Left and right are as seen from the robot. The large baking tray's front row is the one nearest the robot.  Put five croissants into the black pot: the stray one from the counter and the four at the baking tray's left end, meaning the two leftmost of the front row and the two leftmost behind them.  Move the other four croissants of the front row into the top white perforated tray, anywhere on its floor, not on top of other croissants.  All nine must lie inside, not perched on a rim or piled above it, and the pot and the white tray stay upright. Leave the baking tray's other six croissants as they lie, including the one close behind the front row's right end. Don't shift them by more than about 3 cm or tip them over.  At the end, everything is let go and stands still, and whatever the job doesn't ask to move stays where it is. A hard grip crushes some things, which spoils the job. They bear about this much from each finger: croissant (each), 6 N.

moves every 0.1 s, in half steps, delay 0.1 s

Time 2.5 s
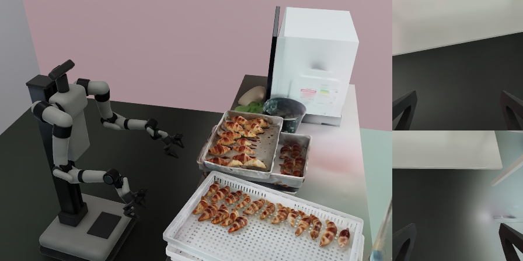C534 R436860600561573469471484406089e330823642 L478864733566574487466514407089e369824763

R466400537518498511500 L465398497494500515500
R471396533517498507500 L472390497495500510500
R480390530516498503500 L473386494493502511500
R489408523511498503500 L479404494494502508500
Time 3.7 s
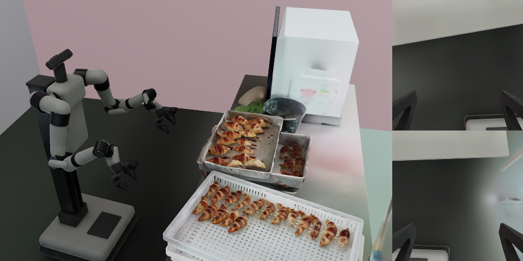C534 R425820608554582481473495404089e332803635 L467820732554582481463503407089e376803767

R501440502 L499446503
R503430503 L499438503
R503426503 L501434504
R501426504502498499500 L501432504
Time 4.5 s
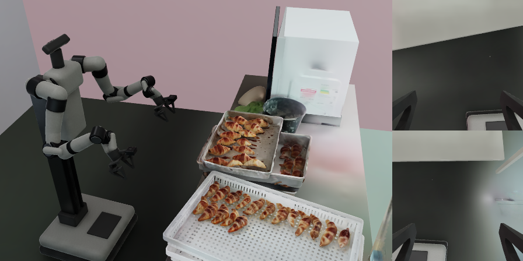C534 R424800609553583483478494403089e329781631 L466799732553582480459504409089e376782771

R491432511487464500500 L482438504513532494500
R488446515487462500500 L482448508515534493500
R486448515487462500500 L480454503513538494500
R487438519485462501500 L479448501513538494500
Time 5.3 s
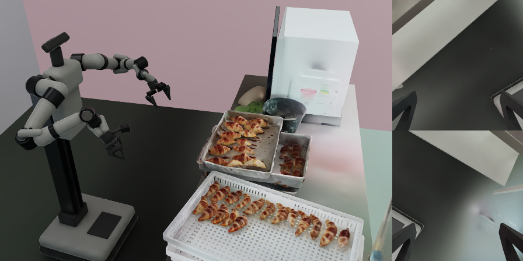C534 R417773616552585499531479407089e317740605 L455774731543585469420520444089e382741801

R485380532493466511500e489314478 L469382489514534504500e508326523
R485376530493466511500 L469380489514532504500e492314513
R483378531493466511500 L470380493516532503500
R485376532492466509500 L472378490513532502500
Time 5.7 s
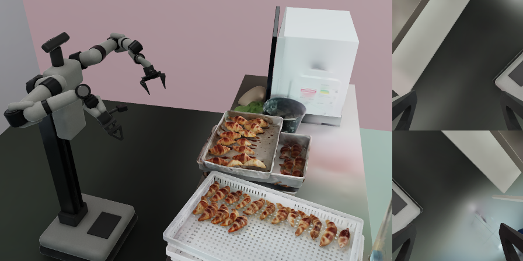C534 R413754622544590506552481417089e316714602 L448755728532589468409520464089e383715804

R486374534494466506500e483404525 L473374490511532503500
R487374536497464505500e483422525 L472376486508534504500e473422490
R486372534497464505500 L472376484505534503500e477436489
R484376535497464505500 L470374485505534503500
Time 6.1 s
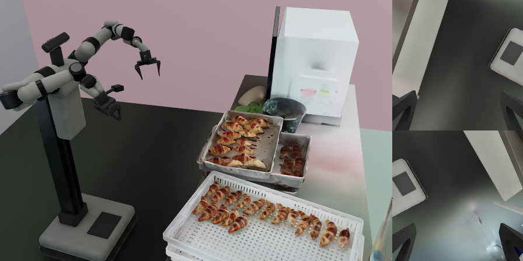C534 R410732628534593513571484431089e313697606 L441733725519593468402516488089e379697802

R484382541499462504500 L470378485505534503500
R482386542502462506500 L467384482504536505500
R482384542502464506500e506450525 L467384482502536506500e491454478
R490428528501476502500e501460521 L482426489501522502500e489462485
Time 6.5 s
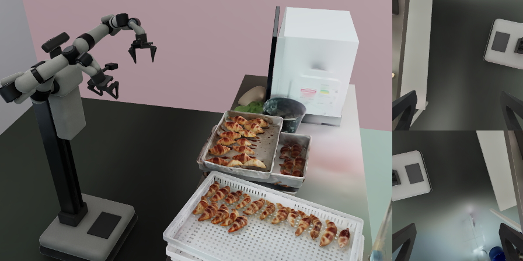C534 R406710634525594522586489450089e314691609 L434710723506595468401511513089e377690799

R497460516497490497500 L494462496499506496500
R499488511 L497494497
R499496509 L499504498
R498496507 L497502497
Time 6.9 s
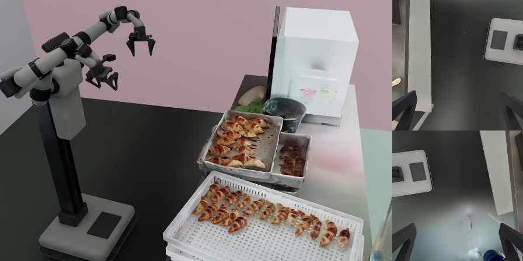C534 R406703636524594523589488455089e314686611 L433702722506594467403513519089e376686798

R498496507
R497496505
R499498504
R499498504
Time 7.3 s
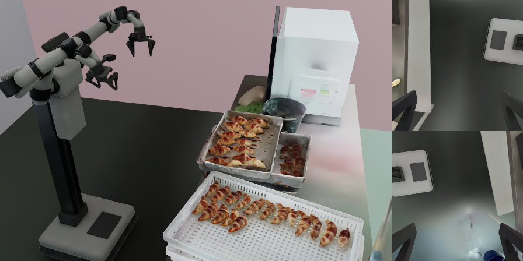C534 R406703636524594523589489455089e314686611 L433703722506594467403512519089e376686798

R501496502
R500496500
hold
hold
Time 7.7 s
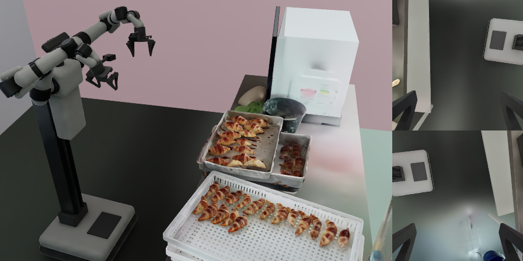C534 R405703637523594523589489456089e314686611 L433703722505594467403512519089e376686798

hold
B505500500
B510499501
B515499501
B518498501
B520498500
B520497500
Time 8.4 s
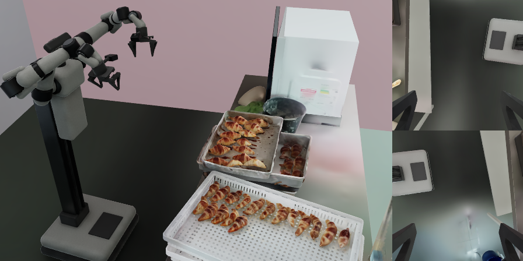C534 R409703636524594523589488456089e317686610 L436703721505594467403512519089e379686797

B520497501
B520497501
B519497501
B519497500
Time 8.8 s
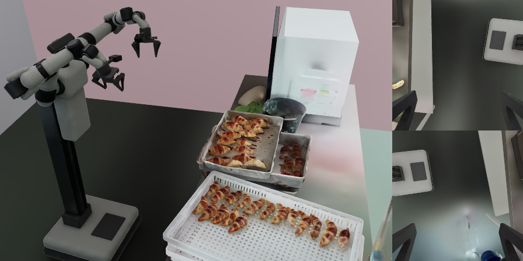C534 R414703634524594523589488456089e322686608 L441703718505594467403512519089e384686794

B519497500
B519497501
B520497501
B520496501
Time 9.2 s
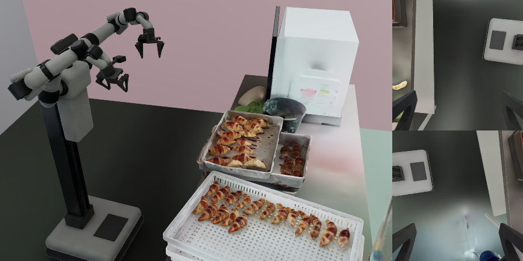C534 R418703632524594523589488456089e327686606 L446703716505594467403512519089e389686792

B520496501
B520497501
B519497501
B519497501
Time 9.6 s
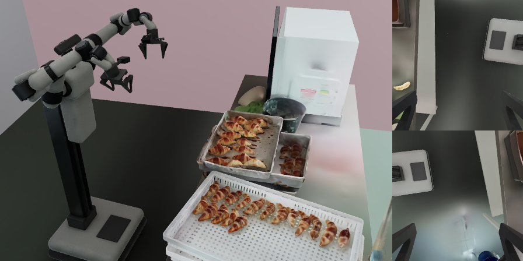C534 R423703630523594523589488456089e331686604 L450703715505594467403512519089e393686790

B519497501
B519497501
B520497501
B520497501
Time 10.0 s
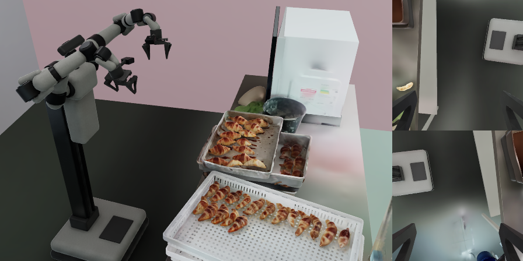C534 R427703628523594523589488456089e336686602 L455703713505594467403512519089e397686789

B520497501
B520497501
B519497501
B519497501
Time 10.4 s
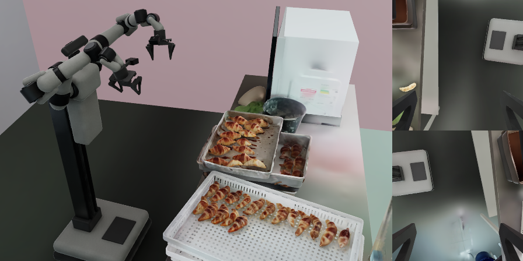C534 R432703626523594523589488457089e341686600 L459703711505594467402512519089e402686787

B519496501
B519496500
B520496500
B520497501
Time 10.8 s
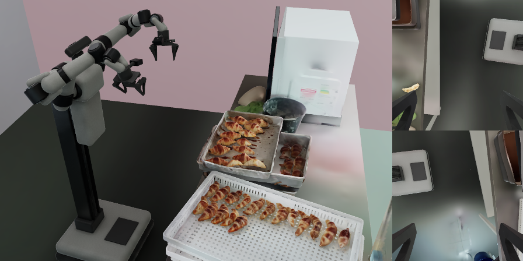C534 R437703624523594523589488457089e346686598 L464703709505594467402512518089e406686785

B520497501
B520497501
B519497501
B519497501
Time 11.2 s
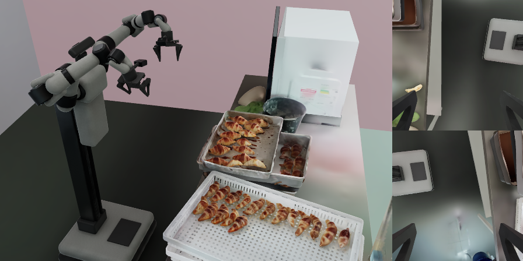C534 R442703622523594523589488457089e351686596 L469703707506594467402512518089e411686782

B519497501
B519497501
B520497501
B520497501
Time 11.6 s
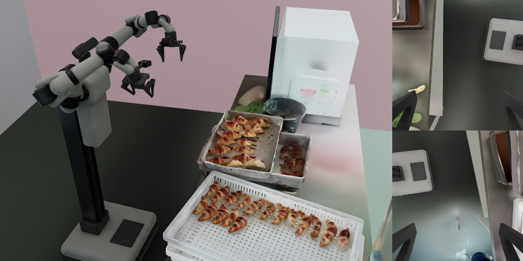C534 R446703620523594523590488457089e355686594 L473703705506594467402512518089e415686781

B520497501
B520497501
B519497501
B519497501
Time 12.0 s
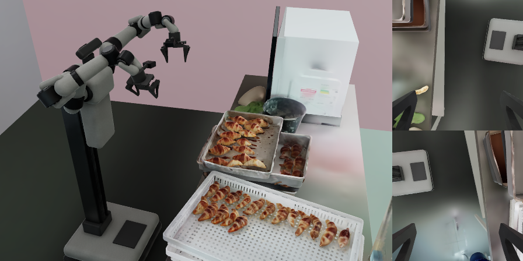C534 R452703618523594523590488457089e361686592 L479703703506594467402512518089e421686779

B519497501
B519497501
B520496501
B520496501
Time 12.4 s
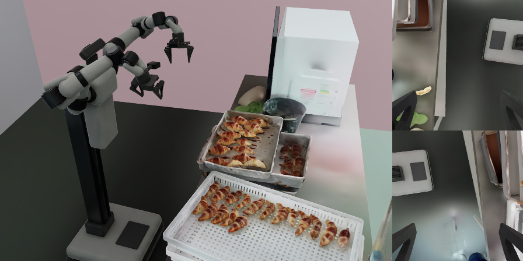C534 R456703617523594523590488457089e365686590 L483703702506594468402512518089e424686777

B520496501
B520497501
B519497501
B519497501
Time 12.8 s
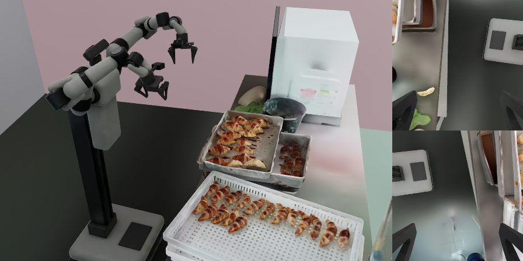C534 R462703614523594523590488457089e370686588 L488703699506594468402512518089e430686775

B519497501
B520497501
B520497501
B520497501
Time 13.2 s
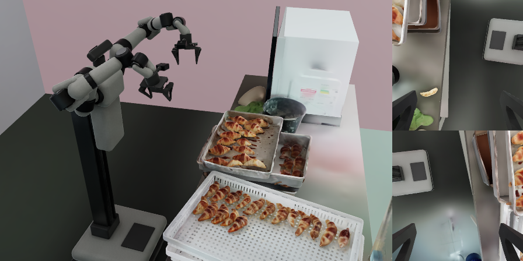C534 R466703613523594523590488458089e375686586 L492703698506594468402512518089e434686773

B520497501
B519497501
B519497501
B519497501
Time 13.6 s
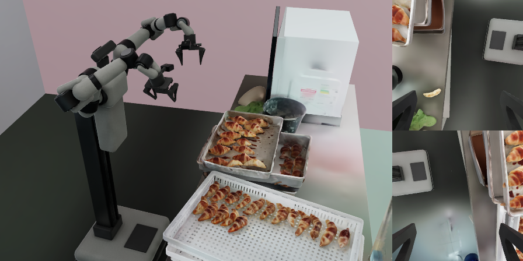C534 R471703611523594523590488458089e380686584 L497703696506594468402512517089e438686771

B519497501
B520497501
B520496501
B520496501
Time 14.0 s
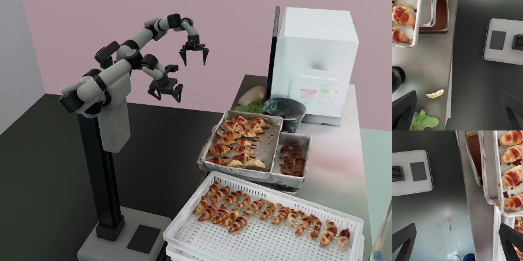C534 R475703609523594523590488458089e384686582 L501703694506594468402512517089e443686769

B520496501
B519497501
B519497501
B519497501
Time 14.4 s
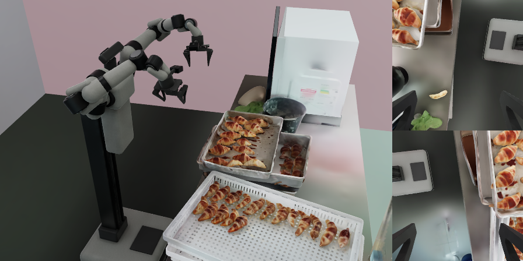C534 R480703607523594523590488458089e389686580 L506703692506594468402512517089e447686767

B519497500
B520497501
B520497501
B520497501
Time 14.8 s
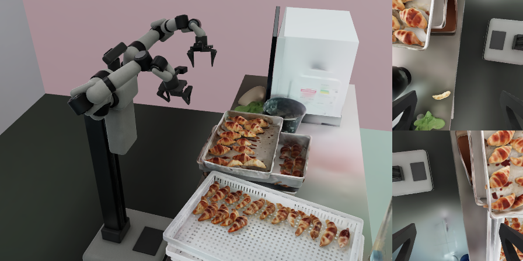C534 R485703605523594523590488458089e394686578 L511703691506594468402512517089e452686765

B520497501
B519497501
B519497501
B519497501
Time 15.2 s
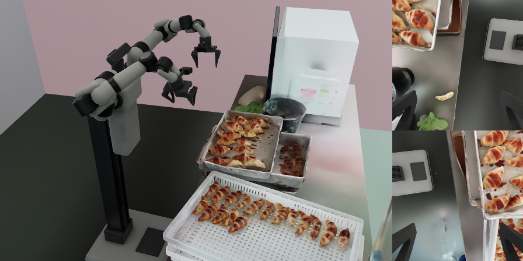C534 R490703603523594523590488458089e399686576 L515703689506594468402512517089e456686763

B519497501
B520496501
B520496501
B520496501
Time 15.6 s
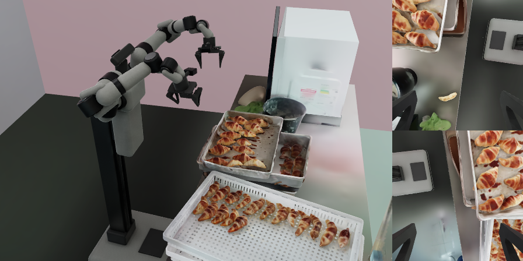C534 R494703602523594524590488458089e404686574 L520703687506594468402512517089e461686762

B520497501
B519497501
B519497501
B519497501
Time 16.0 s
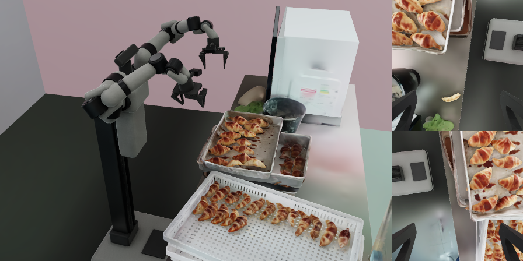C534 R500703599523594524590488459089e409686572 L525703685506594468402512517089e466686759

B519497501
B520497501
B520497501
B520497501
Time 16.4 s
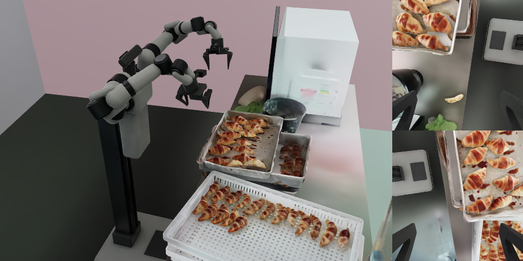C534 R504703598523594524590488459089e413686570 L529703683506594468402512516089e470686758

B520497501
B519497501
B519497501
B519497501
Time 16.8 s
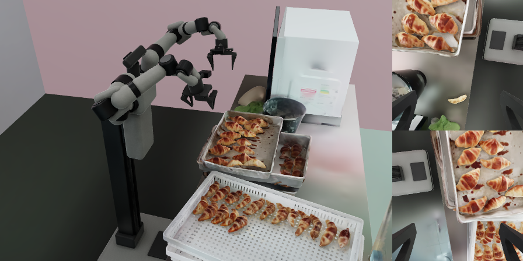C534 R510703596523594524590488459089e419686568 L535703682506594468402512516089e475686756

B519496501
B520496501
B520496501
B520497501
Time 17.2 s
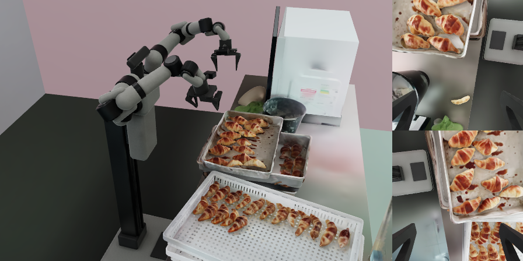C534 R514703594523594524590488459089e423686566 L539703680506594468402512516089e479686754

B520497501
B519497501
B519497501
B519497501
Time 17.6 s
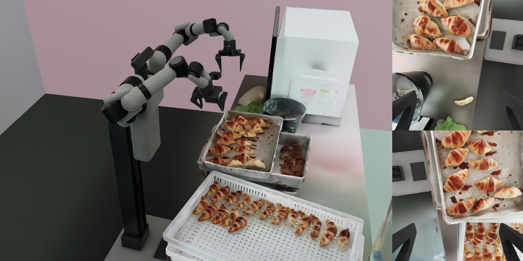C534 R519703592523594524590488459089e428686564 L543703678506594468402512516089e484686752

B519497501
B520497501
B520497501
B520497501
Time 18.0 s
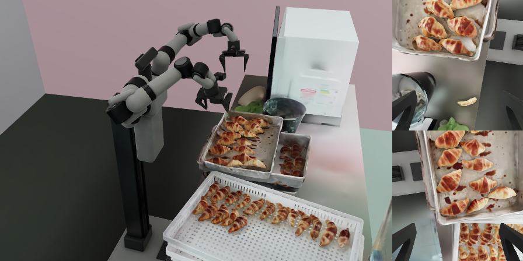C534 R523703591523594524591488459089e433686562 L548703676506594468402512516089e488686750

B519497501
B519497501
B519496501
B519496501
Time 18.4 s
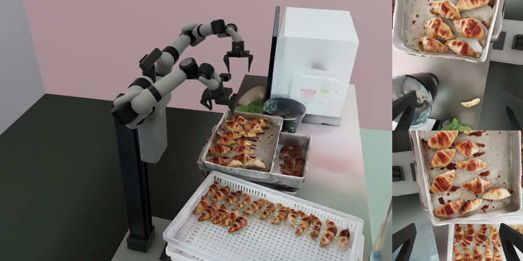C534 R528703589523594524591488459089e438686560 L553703675506594468402512516089e493686749

B520496501
B520497501
B520497501
B520497501
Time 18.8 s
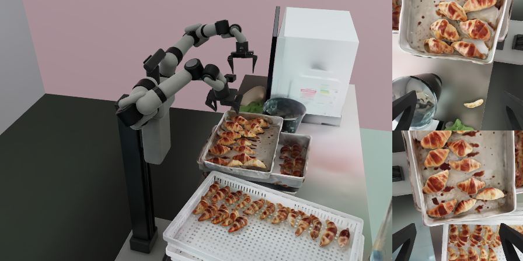C534 R533703587523594524591488459089e443686558 L557703673506594468402512516089e498686747

B519497501
B519497501
B519497501
B519497501
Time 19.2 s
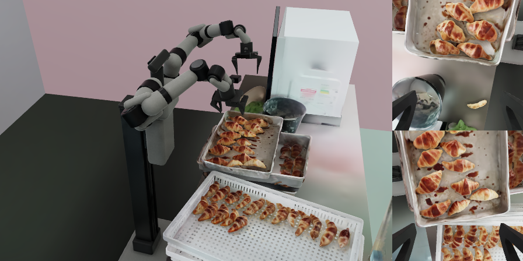C534 R538703585523594524591488460089e448686556 L562703671506594468402512515089e502686745

B520497500
B520497501
B520497501
B520496501
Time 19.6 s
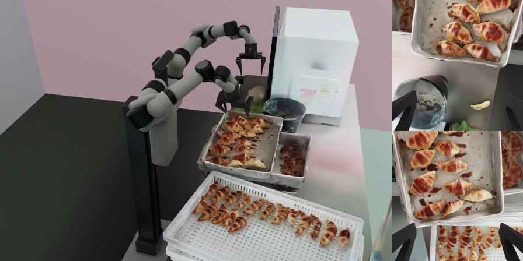C534 R543703584523594524591488460089e452686555 L567703669507594468402512515089e507686743

B519496501
B519496501
B519497501
B519497501
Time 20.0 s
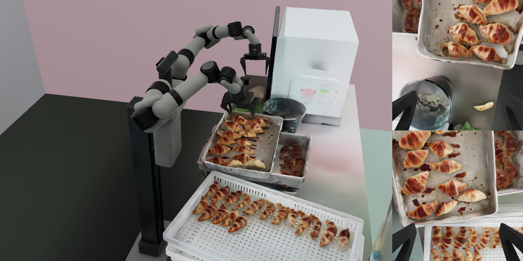C534 R548703582523594524591488460089e457686553 L572703668507594468402512515089e511686741

B520497501
B520497501
B515497501
B510498500
